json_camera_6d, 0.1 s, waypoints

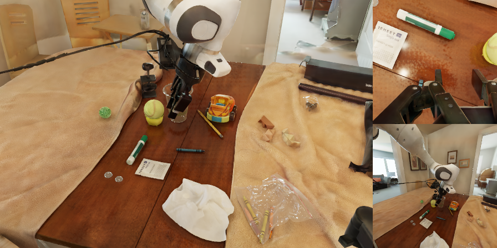R -42 -40 893, -40 75 53, -13 -62 78, 43. Camera 595, 0 -82 -58
{"arm": {"position": [-0.042, -0.040, 0.893], "rotation": [-0.908, -0.245, -0.341, -0.125, -0.617, 0.777], "gripper": 0.043}}

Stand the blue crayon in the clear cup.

{"arm": {"position": [0.016, 0.005, 0.887], "rotation": [-0.781, -0.502, -0.372, 0.004, -0.600, 0.800], "gripper": 0.032}}
